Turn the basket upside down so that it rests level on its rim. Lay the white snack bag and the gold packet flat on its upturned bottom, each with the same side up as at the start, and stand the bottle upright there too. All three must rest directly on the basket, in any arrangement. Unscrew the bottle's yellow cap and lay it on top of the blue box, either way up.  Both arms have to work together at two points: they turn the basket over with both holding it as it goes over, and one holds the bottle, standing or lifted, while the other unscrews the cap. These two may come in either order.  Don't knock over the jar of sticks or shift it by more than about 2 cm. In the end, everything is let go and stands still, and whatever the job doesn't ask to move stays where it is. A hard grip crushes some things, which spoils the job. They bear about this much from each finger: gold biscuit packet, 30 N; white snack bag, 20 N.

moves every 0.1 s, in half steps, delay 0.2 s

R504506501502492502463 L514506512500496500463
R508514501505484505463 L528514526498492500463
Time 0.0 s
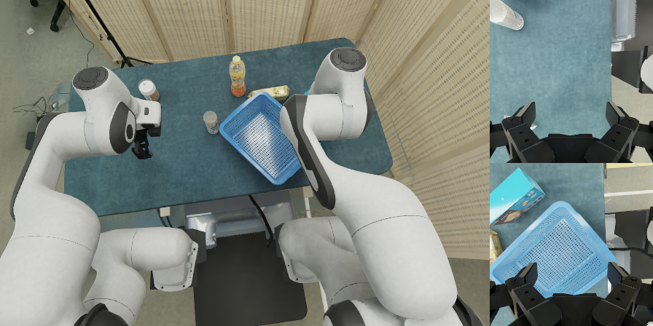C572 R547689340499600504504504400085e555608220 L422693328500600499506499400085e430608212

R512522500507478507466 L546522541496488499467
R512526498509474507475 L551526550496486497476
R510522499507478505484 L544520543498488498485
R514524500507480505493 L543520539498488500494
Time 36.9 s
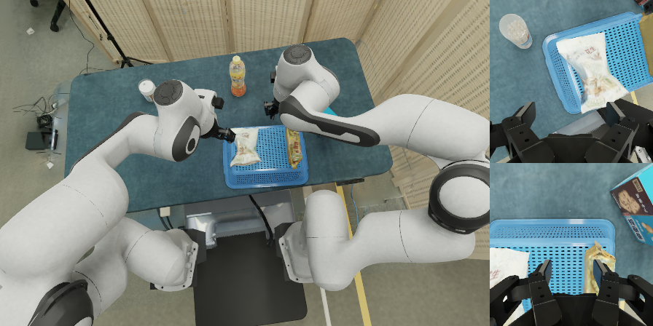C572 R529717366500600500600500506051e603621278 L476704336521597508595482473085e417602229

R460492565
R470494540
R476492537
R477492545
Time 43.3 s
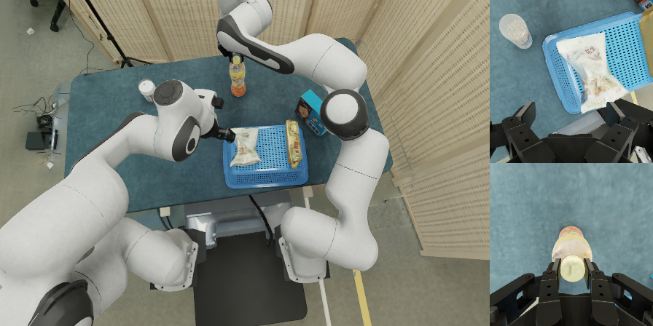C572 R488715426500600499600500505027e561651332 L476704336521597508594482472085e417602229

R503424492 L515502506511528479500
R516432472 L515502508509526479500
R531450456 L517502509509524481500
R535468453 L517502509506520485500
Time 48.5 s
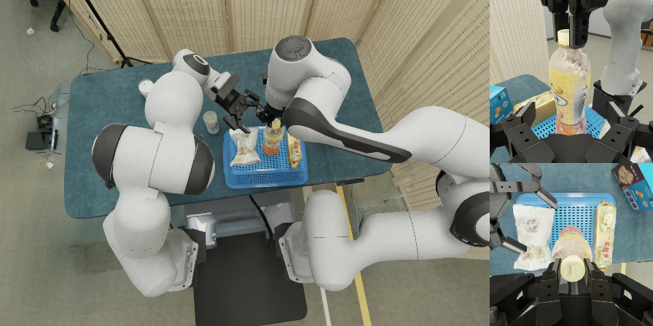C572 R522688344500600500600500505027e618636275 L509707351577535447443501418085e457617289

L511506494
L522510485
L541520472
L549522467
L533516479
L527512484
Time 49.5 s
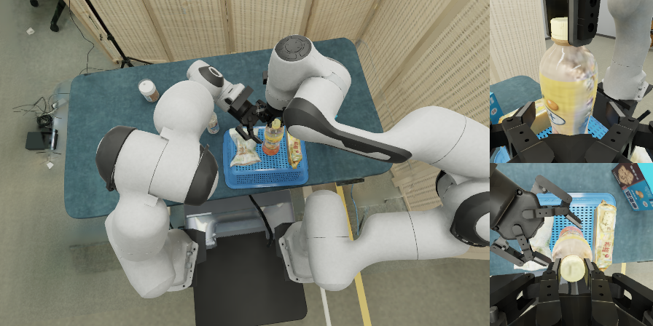C572 R522688344500600500600501505027e618636275 L520712343577535446442500418085e459616286

L509504495500500498460
L507502497500500498460
L502500502500500500460
L500500502500500500460
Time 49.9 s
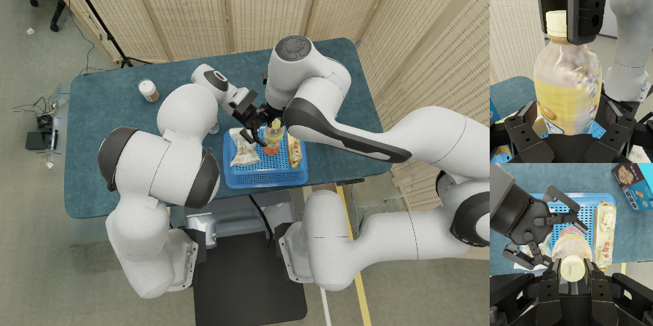C572 R522688344500600500600500505027e619636275 L523713341577535446442501418077e460616285

L500500500500500500460
L500500500500500500460
R498500500500468500490 L500500500500500500460
R498500500500436500490 L500500500500500500460
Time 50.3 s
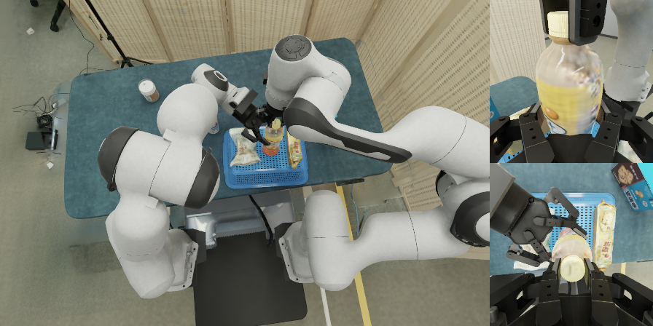C572 R522688343500600499600500505027e619637276 L523713342577535446442501418060e460616285

R498500500498410500490
R500500502498394502490
R500500502498388502490e511544536
R500502502500390502490e507538531
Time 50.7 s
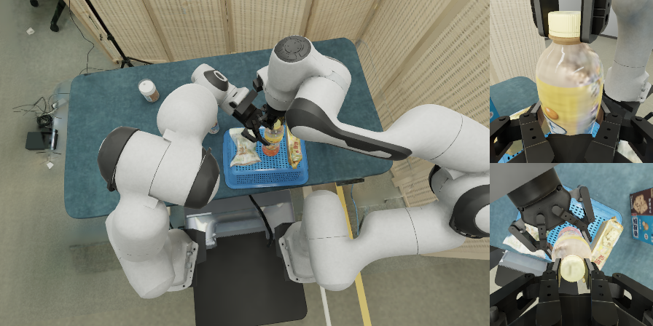C572 R522688343500600499584500555027e621642280 L523713341577535446442501418060e460616285

R500502500500390500490
R500500500500390500490
R500502500500402500490 L500496498
R500506502500414498490e499524522 L500496498
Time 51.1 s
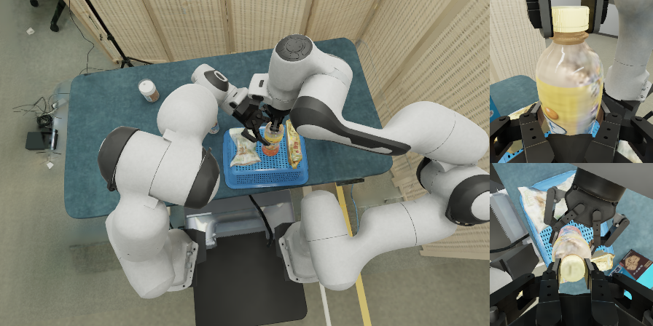C572 R522688344500600499515501599027e622651287 L523714342577536447442501418060e460616285

R500502500500452498490e498494500 L500496500
R500500500500488498490 L502496500
R500494500
R500490500
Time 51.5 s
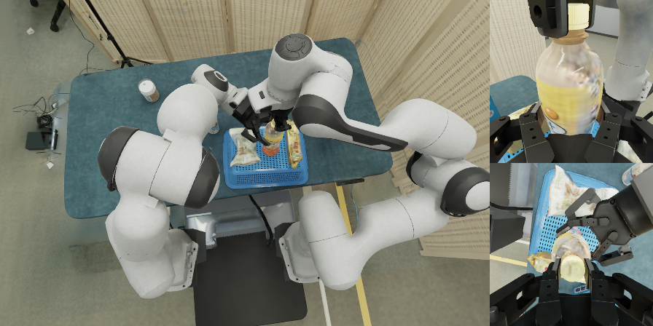C572 R522687344500600500467500595027e622657292 L523713342577535446443501418060e460616285

R498488500
R498488500e495478493
R498490498e495478493
R500492498
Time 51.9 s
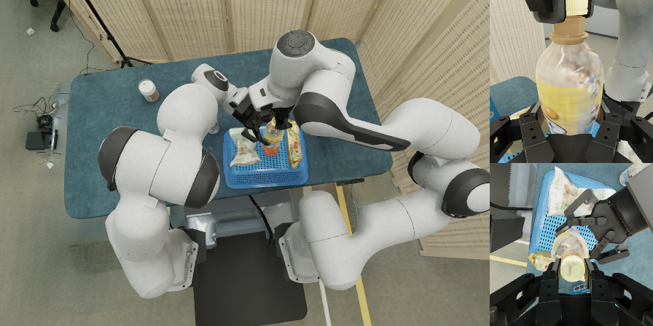C572 R522685345500600500467500595027e622655291 L523713341577535446442501418060e460616285

hold
R501504496
R500506498
R500506498
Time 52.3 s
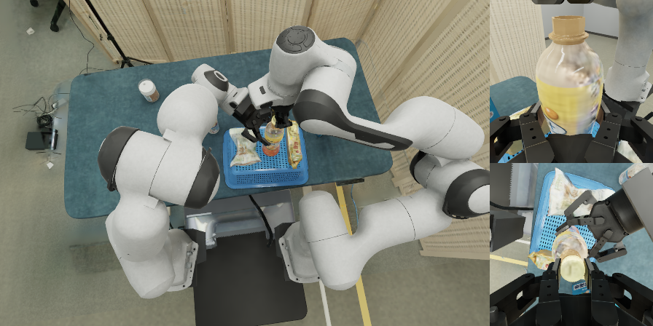C572 R522683345500600500467500595027e621653290 L523713341577535446442501418060e460616285

R500506498
R500506498
R498504498
hold
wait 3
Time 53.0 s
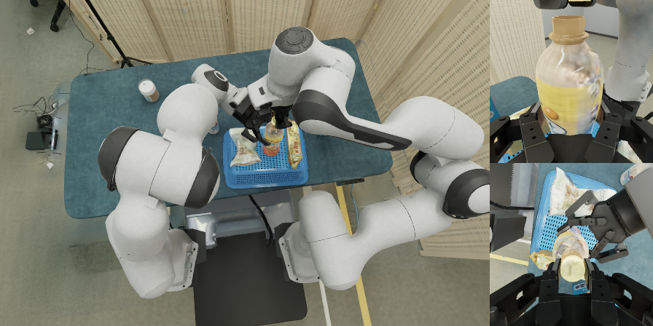C572 R522683344501600500467501594027e621652290 L523713341577535446442501418060e460616285

R511494510
R523486520
R543496535500506500490
R552512542500512500490
R541522534500510500490
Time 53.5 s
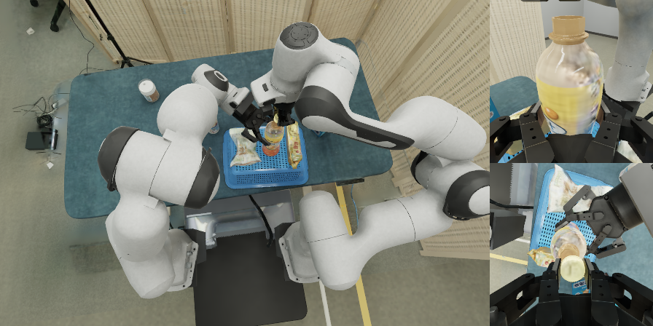C572 R525682347500600499468501595027e622653289 L523713341577535446442501418060e460616285

R535528534500512502490 L500500500500500500525
R537532536500518500490 L500500500500500500525
R544542541500522500490e510502475 L500500498500500500525
R530528527502514500490e507498479 L500502500500500500518
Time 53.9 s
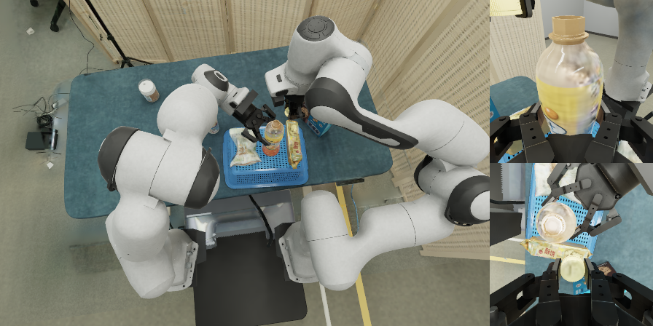C572 R534687354500600499478501597027e624655286 L523713341577535446442501418063e460616285

R527528524502512500490 L498506498500500500510
R532534529500516498490 L500506500
R544548541500520500490
R530530531500514500490
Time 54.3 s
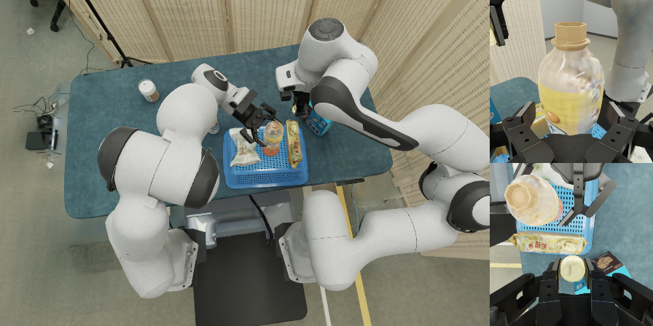C572 R542693360500600499490501599027e626655282 L523713341577535446442501418085e460616285

R526524526502514500490 L493498505
R533530533500518500490 L484494512
R546544541500520500490e503500490 L480490513
R530530529500514500490e501496492 L487492508
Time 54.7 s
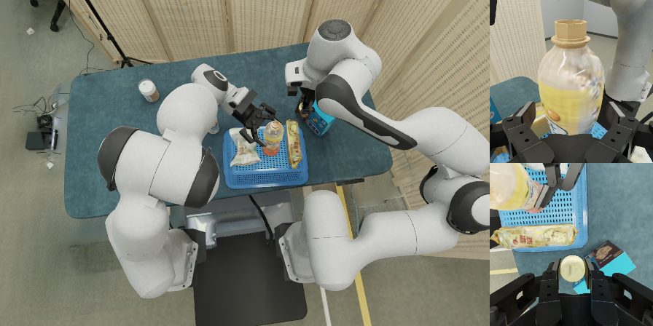C572 R549700367500600499502501600027e627657280 L522713342577535447443501418085e460616285

R528522526502514498490 L480490513
R535524534500518498490 L467484521
R550536546500520500490 L453476531
R531526533500512502490 L467482519
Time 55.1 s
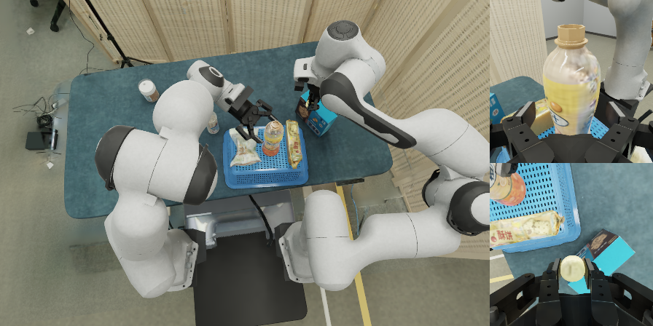C572 R557707373501600499515501599027e628657279 L518711345577535447443502418085e458616286

R526524528502514500490 L473484518
R533530533500520500490 L468482524
R542540541500522500490 L455474532
R530544533500516500490 L456474526
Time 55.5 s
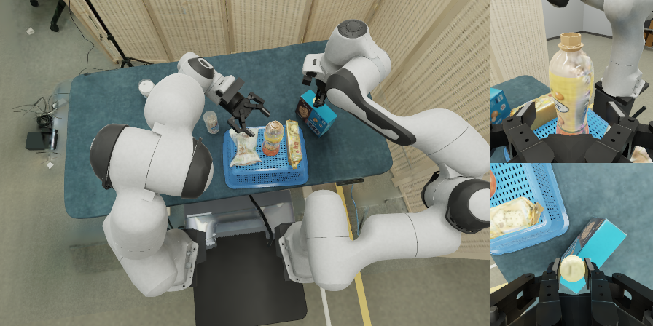C572 R565713379500600499527501596027e628659279 L511707350577535447443502418085e456616289

R513542520500512498490 L471482516
R508542513500510500490 L480486513
R504524511 L487492508
R501520506e500502502 L489494506
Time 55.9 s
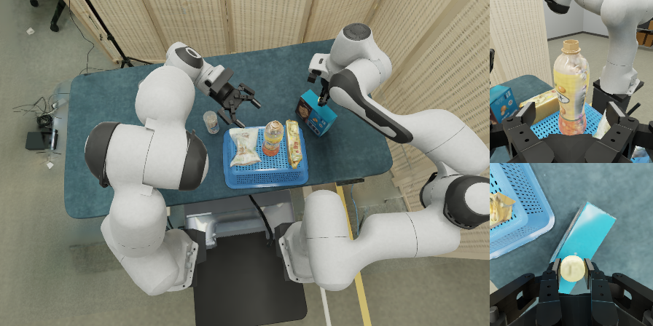C572 R571721385500600499538501592027e628661280 L504703355577535447443502418085e453616291

R498520502e500498502 L493496503
R500526502 L493494505
R500520502 L491494503
R498514502 L493496503
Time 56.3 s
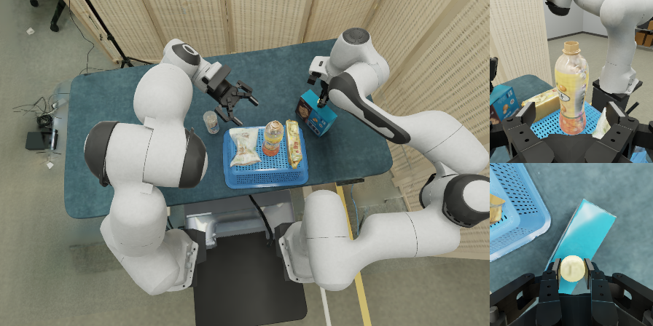C572 R572726386500600499540501592027e628662280 L502701357577535447443502418085e453617292

R496514501 L496498501
R498516502
R498516502
R498512502
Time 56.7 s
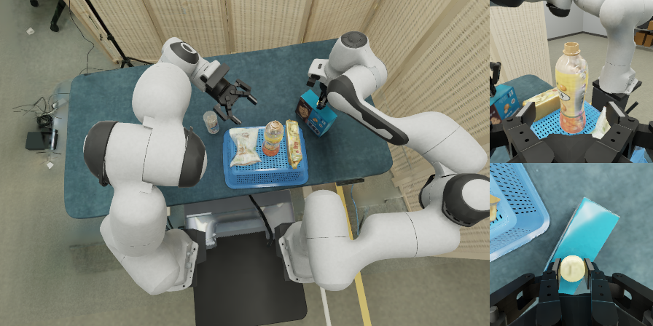C572 R572729386500600499540501592027e629662280 L501701357577535447443502418085e453617292

R496506501
R496502501
R496502501
hold
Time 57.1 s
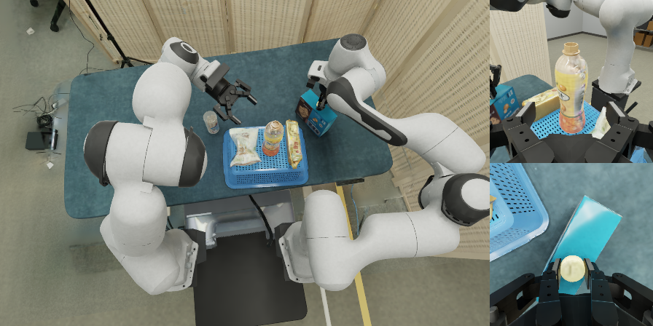C572 R572731386500600499540501592027e629663281 L501701357577535446442501418085e453617292

hold
hold
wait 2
R500500500500500500528
R500500500500500500528
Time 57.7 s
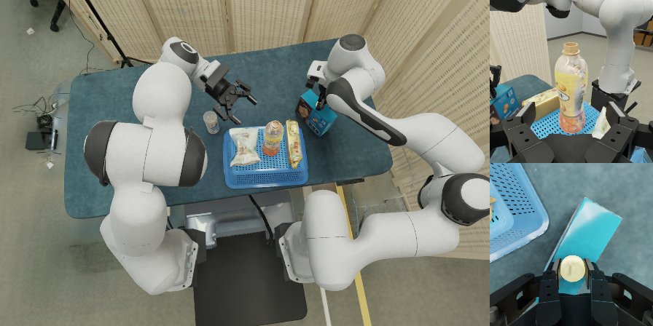C572 R572731386500600499540501592027e629664281 L501701357577535446442501418085e453617292

R500500500500500500528
R500500500500500500521
R500488500500500500512
R500476500
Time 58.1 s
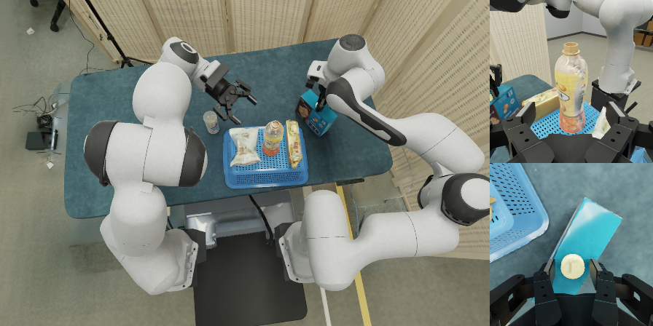C572 R572731386500600499540501592047e629664281 L501701357577535446442501418085e453617292

R501454494
R501440490
R505426481
R506420475
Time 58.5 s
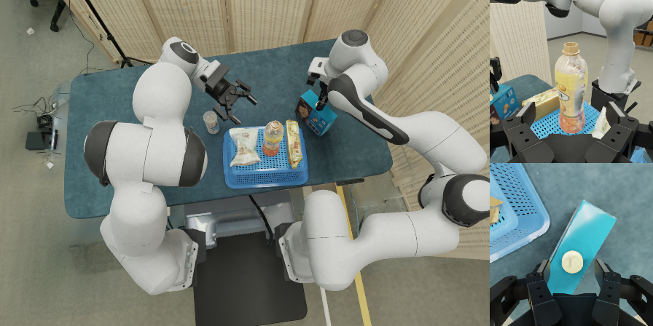C572 R572725386500600500540501592054e629662280 L501701357577535446442501418085e453617292

R506432471
R504444470e496466471
R502466476e497474477
R501476482
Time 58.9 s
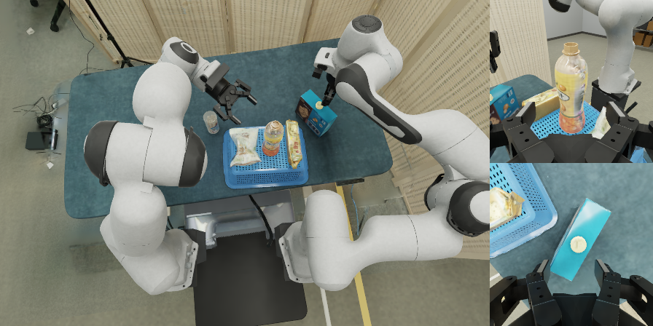C572 R573710381500600499540501592054e628657276 L501701357577535446442501418085e453617292

R499490492
R501498496
hold
hold
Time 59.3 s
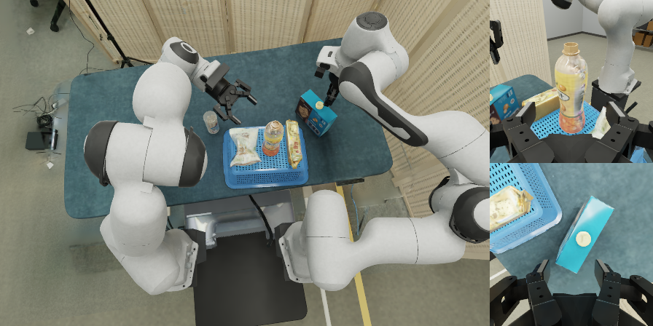C572 R573706379500600499540501592054e628654274 L501701357577535446442501418085e453617292

hold
hold
hold
hold
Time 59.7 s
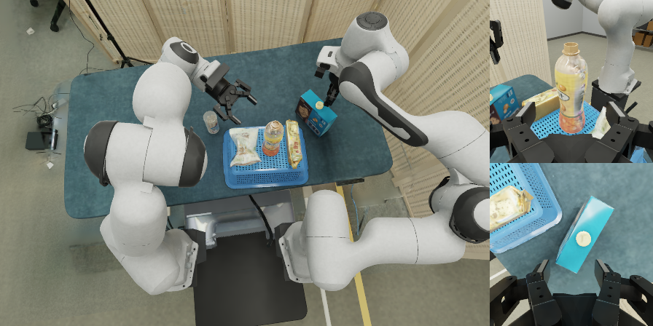C572 R573706379500600499540501592054e628654274 L501701357577535446442501418085e453617292

hold
hold
hold
hold
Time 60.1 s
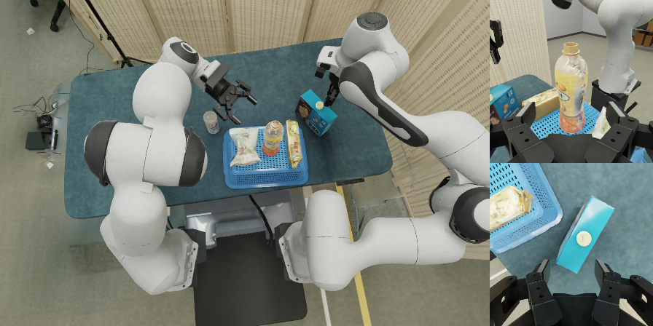C572 R573706378500600499540501592054e628654273 L501701357577535446442501418085e453617292

hold
hold
hold
hold
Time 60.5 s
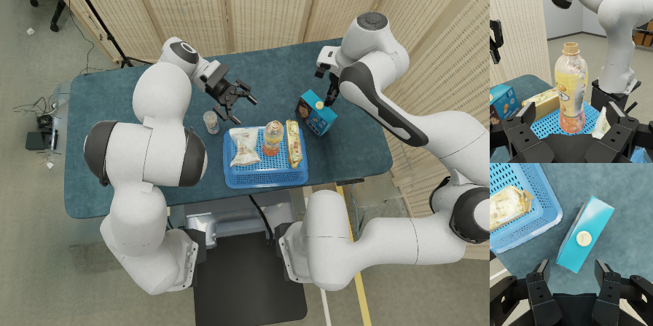C572 R573706378500600499540501592054e628654273 L501701357577535446442501418085e453617292

done
